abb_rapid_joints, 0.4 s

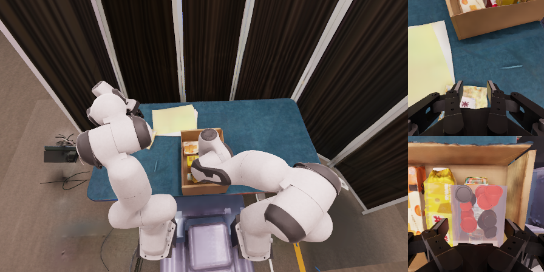R joints 20 -19 25 -160 13 142 73, 271 -2 155, 0 -1 -100, -100 -10 0, 85. L joints 9 13 14 -117 -28 110 94, 502 369 190, -10 -47 -88, -98 19 1, 38. Camera -196 33 1198, 54 -1 -84, 1 -100 2
T_ROB_R: MoveAbsJ [19.5,-19.0,25.4,-160.3,12.5,142.1,73.2], vmax, fine, tool0;
T_ROB_R: g_MoveTo 85.0;
T_ROB_L: MoveAbsJ [9.4,13.3,14.3,-117.1,-28.1,109.8,94.1], vmax, fine, tool0;
T_ROB_L: g_MoveTo 38.1;

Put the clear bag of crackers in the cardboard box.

T_ROB_R: MoveAbsJ [16.9,-11.3,27.3,-144.0,8.1,134.1,80.8], vmax, fine, tool0;
T_ROB_R: g_MoveTo 81.0;
T_ROB_L: MoveAbsJ [14.6,29.4,14.3,-104.9,-31.1,110.2,101.3], vmax, fine, tool0;
T_ROB_L: g_MoveTo 38.4;
